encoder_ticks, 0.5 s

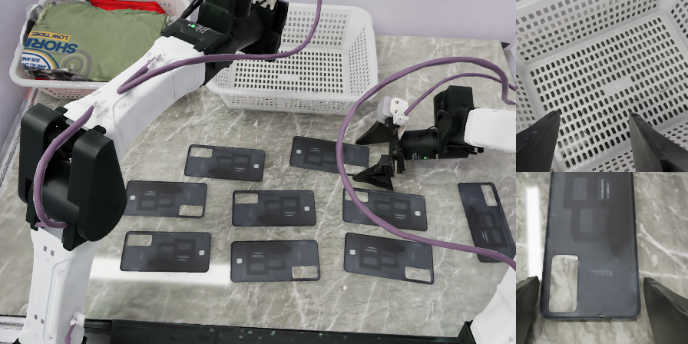R joints -5 122 70 -28 -66 -78, 395 -202 18, 16 91 -39, 98 -18 0, 86. L joints -29 132 119 -14 0 0, 571 0 177, 78 -42 -46, -47 -88 0, 57. Camera 9 12 702, 46 0 -89, 1 -100 0
1988,3436,2845,1726,1297,1155,86,1721,3553,3399,1892,2048,2046,57

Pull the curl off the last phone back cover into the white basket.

1988,3439,2845,1722,1302,1155,63,1704,3526,3361,1918,2096,2073,86
